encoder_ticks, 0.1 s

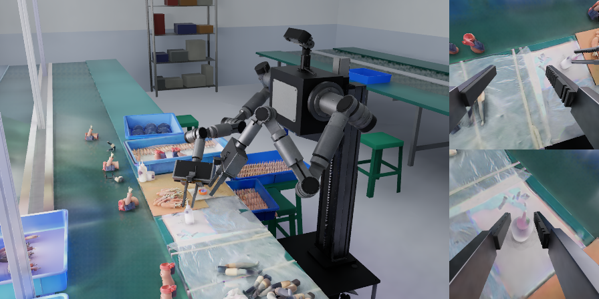R joints 151 -114 -100 -32 22 59 -38, 553 122 81, 37 57 -73, 84 -54 1, 30. L joints -128 -74 123 -123 -26 112 -32, 517 313 229, 52 -15 -84, -25 -97 1, 62. Camera 943 1614 869, -32 -88 -34, -94 34 0
3762,748,912,1688,2296,2716,1617,30,591,1210,3448,654,1752,3317,1679,62

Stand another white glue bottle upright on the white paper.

3763,749,912,1689,2298,2716,1615,30,591,1210,3448,654,1752,3317,1679,61
